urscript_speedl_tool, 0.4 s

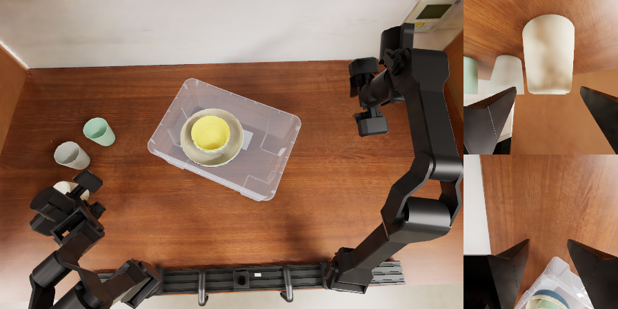R 330 579 368, 4 96 29, 11 28 -95, 50. L -484 708 163, -68 52 52, -61 0 -79, 85. Camera 794, 0 93 36, 100 0 0

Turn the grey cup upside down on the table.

speedl(in_tool([0.000, 0.000, 0.000, 0.00, 0.00, 0.00]), a=5) # right
rq_move(109) # right
speedl(in_tool([-0.048, 0.000, -0.030, 0.00, 0.00, 0.00]), a=5) # left
rq_move(0) # left
